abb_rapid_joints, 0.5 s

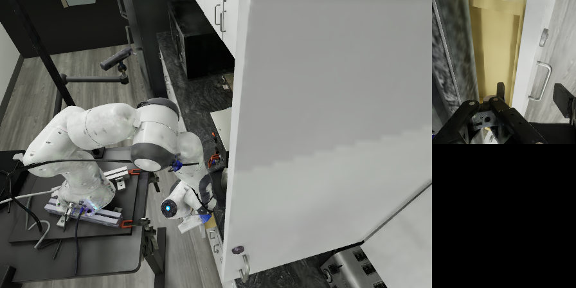R joints -15 63 10 -123 120 154 117, 378 55 -18, 23 47 -85, -90 -22 -37, 59. Camera 438 -577 1162, 5 66 -75, 100 -8 0
MoveAbsJ [-15.0,62.8,10.0,-122.6,120.5,153.9,117.5], vmax, fine, tool0;
g_MoveTo 59.4;

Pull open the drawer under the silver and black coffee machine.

MoveAbsJ [-17.1,65.6,10.5,-118.2,112.1,152.7,124.5], vmax, fine, tool0;
